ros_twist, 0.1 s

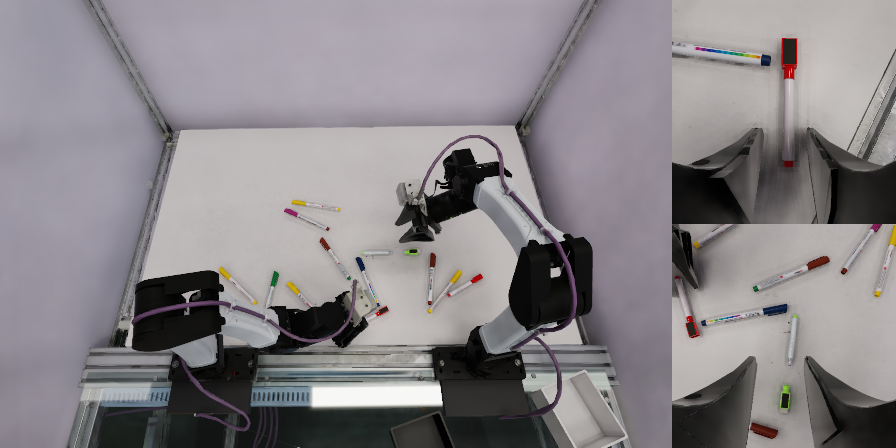R 268 -131 167, -8 84 -53, 99 14 6, 40. L 100 -30 22, 39 -74 -55, -88 -47 0, 37. Camera -171 6 960, 50 1 -87, 0 -100 -2

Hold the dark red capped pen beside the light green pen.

right_twist: {linear: {x: 0.000, y: 0.000, z: 0.000}, angular: {x: 0.00, y: 0.00, z: 0.00}}
right_gripper: {position: 0.040}
left_twist: {linear: {x: 0.001, y: -0.003, z: -0.003}, angular: {x: 0.00, y: 0.00, z: 0.00}}
left_gripper: {position: 0.037}
